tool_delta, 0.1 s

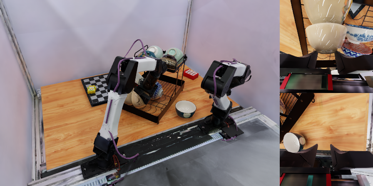R 427 687 930, -39 73 56, 91 25 32, 48. L 42 683 901, -33 90 29, 43 -13 89, 62. Camera 775, 0 58 81, 100 0 0

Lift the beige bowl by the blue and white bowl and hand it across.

R502498494503495511501 L496491441488510512485
